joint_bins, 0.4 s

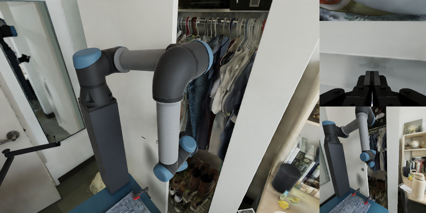R joints -260 -9 98 -67 -58 -102, 295 -154 435, 40 87 30, 12 27 -95, 1. Camera -233 -721 996, 57 64 -52, 75 -67 0

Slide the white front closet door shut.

125 127 119 135 130 129 1
